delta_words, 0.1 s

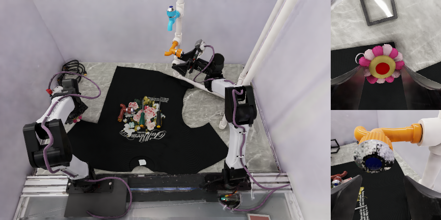R 82 711 726, -91 -12 39, 38 6 92, 73. L -413 852 485, -47 84 27, 54 4 84, 60. Camera 945, 3 85 53, 100 -3 0

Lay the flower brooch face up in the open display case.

R right 0 tipaway 0 open 1 L left 43 up 14 away 25 tipaway 3 ccw 8 tipleft 1 close 40
